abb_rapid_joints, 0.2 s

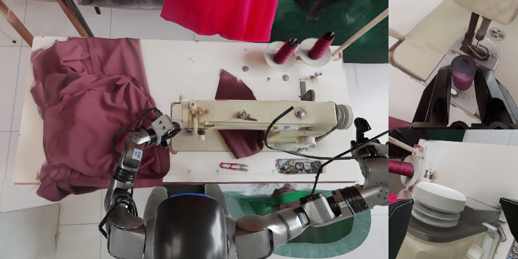R joints -32 -68 -59 40 102 67 -61, 257 -480 215, 65 -36 -67, -76 -32 -57, 82. L joints -26 26 -12 -5 -3 39 -47, 305 35 28, 39 -75 -53, -86 -50 7, 20. Camera 130 28 859, 20 -6 -98, 0 -100 7
T_ROB_R: MoveAbsJ [-32.3,-68.4,-59.4,39.9,102.1,66.8,-61.4], vmax, fine, tool0;
T_ROB_R: g_MoveTo 81.8;
T_ROB_L: MoveAbsJ [-26.4,25.9,-11.8,-5.4,-3.0,39.0,-47.3], vmax, fine, tool0;
T_ROB_L: g_MoveTo 19.9;

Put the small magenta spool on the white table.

T_ROB_L: MoveAbsJ [-24.4,27.3,-10.3,-11.7,-3.9,43.2,-48.5], vmax, fine, tool0;
T_ROB_L: g_MoveTo 0.0;
